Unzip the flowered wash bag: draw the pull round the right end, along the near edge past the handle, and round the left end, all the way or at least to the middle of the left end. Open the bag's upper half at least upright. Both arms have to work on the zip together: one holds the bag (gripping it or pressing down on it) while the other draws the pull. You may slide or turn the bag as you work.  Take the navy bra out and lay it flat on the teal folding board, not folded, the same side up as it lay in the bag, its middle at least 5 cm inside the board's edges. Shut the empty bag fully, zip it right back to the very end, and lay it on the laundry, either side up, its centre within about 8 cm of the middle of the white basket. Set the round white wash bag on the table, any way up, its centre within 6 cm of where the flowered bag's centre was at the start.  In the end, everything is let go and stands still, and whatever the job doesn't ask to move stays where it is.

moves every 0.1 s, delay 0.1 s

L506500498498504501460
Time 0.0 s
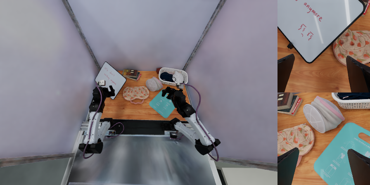C559 R562670352495530595596528496085 L431678361503537593599489501085

L512501496496508502460
L521501493493515503467
L530500491492520505494
L535497491492524506500
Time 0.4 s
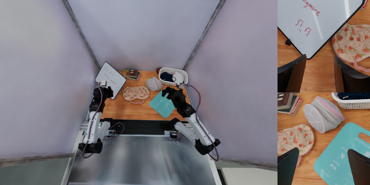C559 R562670352495530595596528496085 L433680360508542590599490496042

L537496490492526507500
L536498490492526508500
L536501490492526508500
L537503491492526509500
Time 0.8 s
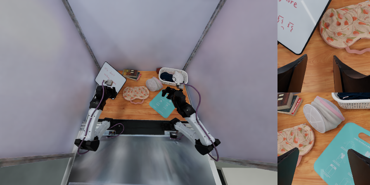C559 R562670352495530595596528496085 L444682357525552581596494474041

L536504491492525509500
L536503493493525509500
L535504493493524509500
L535504494494524509500
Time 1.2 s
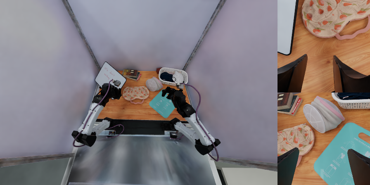C559 R562670352495530595596528496085 L455686355538564567588497452041

L535505495494525509500
L535506497494525509500
L535508497494525509500
L537510498495525509500
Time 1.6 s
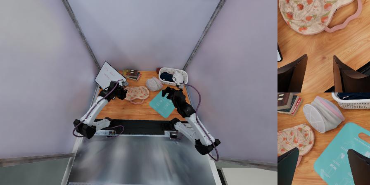C559 R562670352495530595596528496085 L466692354544575549575499434041

L537514498495525509500
L536519499496524509500
L534522500496523509500
L526514501498518506500
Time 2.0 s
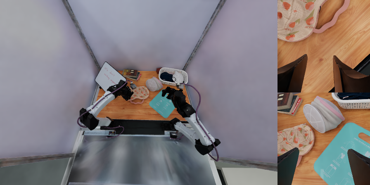C559 R562670352495530595596528496085 L476701354544584532558500419041

L526514504499518506500
L528516505499518506500
L528515505500517505500
L529521505499517506500
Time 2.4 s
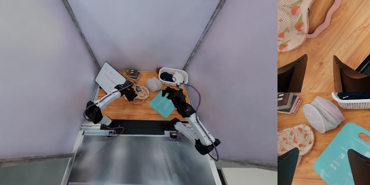C559 R562670352495530595596528496085 L483709353541589520545500411041

L527521507500516506500
L528518510501516505500
L522510510502512503500
L518507509502511502500
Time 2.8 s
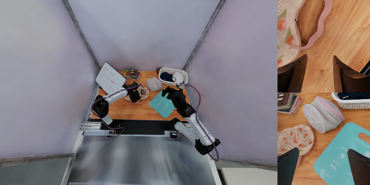C559 R562670352495530595596528496085 L489719353535593510532498405041

L516504509503509501500
L517505509503509502500
L516507507502509502500
L514505507502508502500
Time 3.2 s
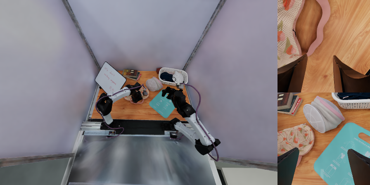C559 R562670352495530595596528496085 L493723354532594507525498403041

L512502507502507501500
L512500507502506501500
L512500506502506501500
L512501506502506501500
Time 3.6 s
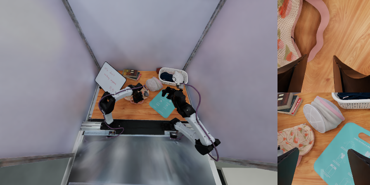C559 R562670352495530595596528496085 L495726355530595505521498402041

L509501505502505501500
L508499504502504500500
L507496504502503499500
L507494504502503499500
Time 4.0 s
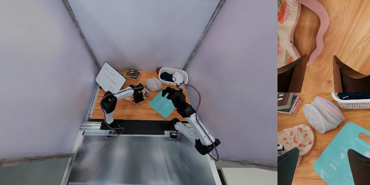C559 R562670352495530595596528496085 L496728355529596504518498402041

L507494504502503499500
L507494504502503499500
L506494504502503499500
L505495503501503499500
L502498501
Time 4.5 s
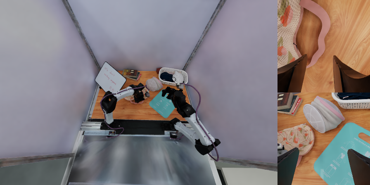C559 R562670352495530595596528496085 L497727356530595505517500401041

hold
L499501498
L498501498
L499500498
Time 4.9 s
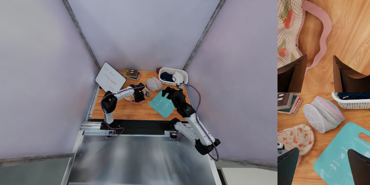C559 R562670352495530595596528496085 L498726357530595505515500401041

L499500498
hold
hold
hold
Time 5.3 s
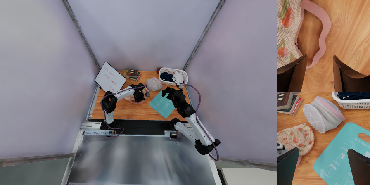C559 R562670352495530595596528496085 L497726357530595504515500401041

L497510499499499505500
L494520499498499509500
L493529499498498511500
L492531499499498511500
L493526500500498508500
L494521501501498506500
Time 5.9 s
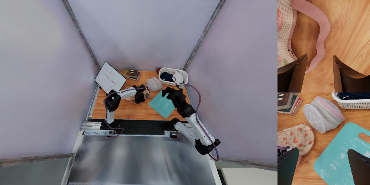C559 R562670352495530595596528496085 L496734356521598501514498401041

L495516502502497504500
L497516501502497503500
L497516500502498503500
L498517499501498502500
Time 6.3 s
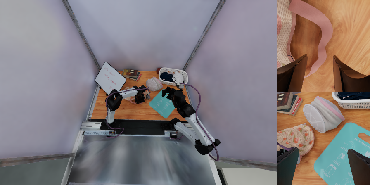C559 R562670352495530595596528496085 L496737357519598502514499401041

L497518498500497503500
L496518498500497502500
L497518498500497502500
L496514498501497502460
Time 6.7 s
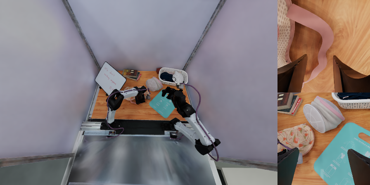C559 R562670352495530595596528496085 L497740357518598502514499401041

L496511497500497502460
L495509497500497502474
L495508497500497502490
L495508497500497502490
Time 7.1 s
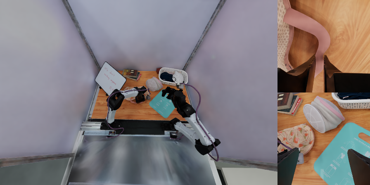C559 R562670352495530595596528496085 L497741357518598502514499401010

L495508497500497502490
L495508497500497502490
L495506498
L497503499
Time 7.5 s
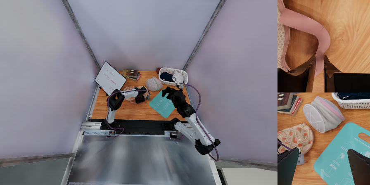C559 R562670352495530595596528496085 L497743357517598502515500401010

L498501500
hold
hold
R499501502499496498460 L495498495500504500490
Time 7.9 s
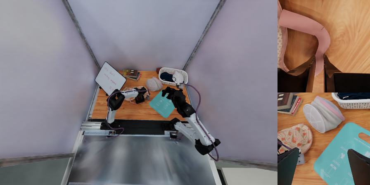C559 R562670352495530595596528496085 L496743356517599503517500401010

R498502505498492496460 L490496491500507500490
R495504508497485493460 L484494485500513500490
R492505511497479491480 L477492479499517501490
R487504512498473490484 L474492476499521501490
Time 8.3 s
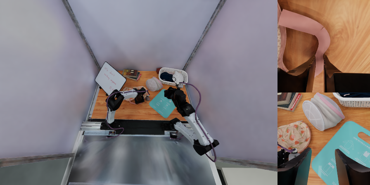C559 R562673354491534594597525500037 L494744355517598503514501401010

R483501511499470490494 L474492475498523501490
R480498511501468491500 L476491477499524500490
R478495511503467491500 L478491479499525499490
R478491511505467492500 L479491481499526498490
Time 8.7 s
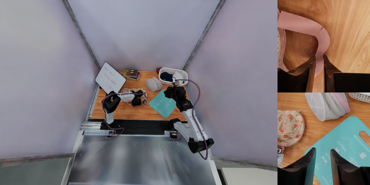C559 R561680357475545586597517519026 L486744348515599499498500400010

R479490512506467492500 L479491482500526498490
R480491511507468493500 L480491484500526497490
R480492510507468493500 L481491484500526497490
R480496509506468493500 L482491487500526497490
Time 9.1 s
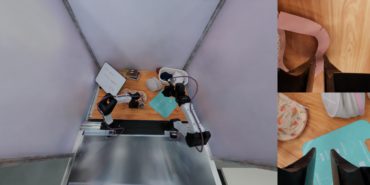C559 R557685360456551574589512544026 L479744342514599496478499402010

R481499508506468493500 L481491488499525497490
R482502506505469494500 L481492488499525497490
R482504504505469495500 L480492487499525498490
R481505502504469495500 L480493487498526498490
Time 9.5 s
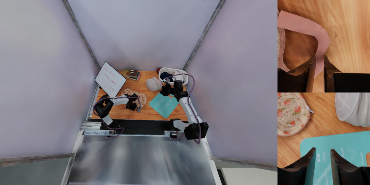C559 R553689363441555560574507567026 L473743339513599494460500408010

R481506502504468496500 L481493488498526498490
R481507500504468497500 L486494491498520498490
R480509498504468498500 L492494493498515498490
R479510495503468499500 L498494495498510498490
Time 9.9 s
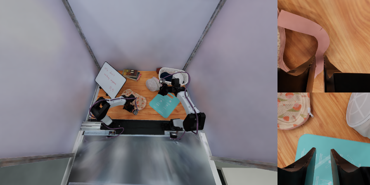C559 R549695364431559542554504584026 L468743336512599491445499416010

R479511494503468499500 L499494496498508498490
R476513494503467500500 L500494496498506498490
R474515492503467500500 L500494496498506498490
R473518492502467501500 L500495497499504498490
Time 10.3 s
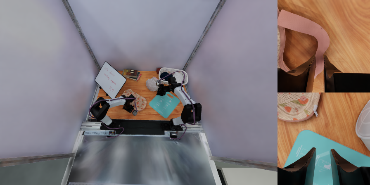C559 R545703365425562522530503595026 L468742336511599490441499419010

R473519492502468502500 L501496498499503498490
R473521492502468502500 L502498499
R473523492502469503500
R473521492502470504500
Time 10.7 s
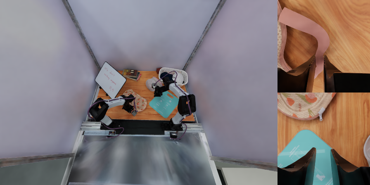C559 R539713365424565500501502600026 L467741335512599489439499421010

R475518492501474504500 L502500500
R479513493501477505500
R484503493500485505500
R486500493500487505500
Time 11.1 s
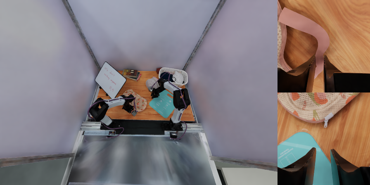C559 R534723365427566482477501597026 L467741335512599489438499421010

R487498493499489505500
R486499494498489504500
R487501493497491504500
R489500492496492504500
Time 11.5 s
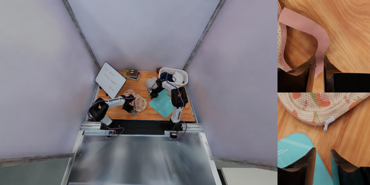C559 R532726365429566476467499595026 L467741335512599489438499421010

R490499492496493504500
R490498493497493504500
R489498493497493503500
R490495492496494503500
